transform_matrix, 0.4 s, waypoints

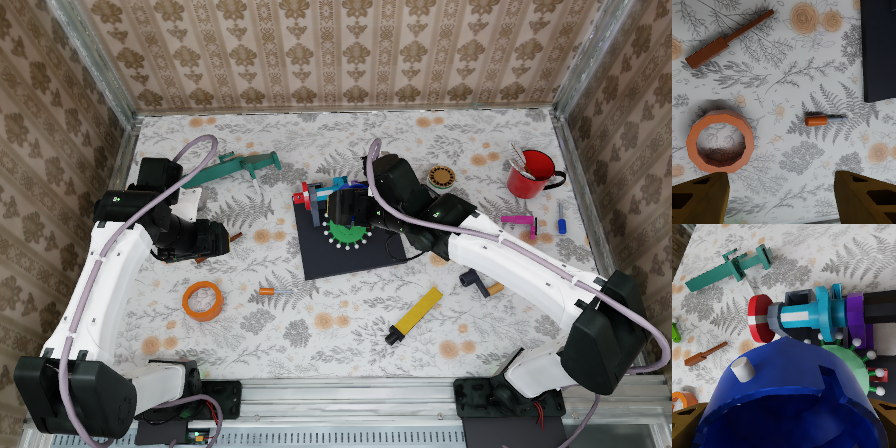R 309 -18 223, 58 48 -66, 27 -88 -40, 72. L 238 258 186, 24 -19 -95, 4 -98 21, 51. Camera -161 0 965, 50 2 -87, 0 -100 -2
right matrix: 0.771 0.267 0.578 0.309 -0.054 -0.876 0.478 -0.018 0.634 -0.400 -0.661 0.223; gripper: 0.072
left matrix: 0.971 0.039 0.238 0.238 0.086 -0.978 -0.192 0.258 0.225 0.207 -0.952 0.186; gripper: 0.051

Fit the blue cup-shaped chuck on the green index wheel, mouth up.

right matrix: 0.904 -0.029 0.426 0.297 -0.140 -0.963 0.231 -0.029 0.404 -0.269 -0.874 0.194; gripper: 0.031
left matrix: 0.990 0.003 0.142 0.201 0.001 -1.000 0.010 0.303 0.142 -0.010 -0.990 0.164
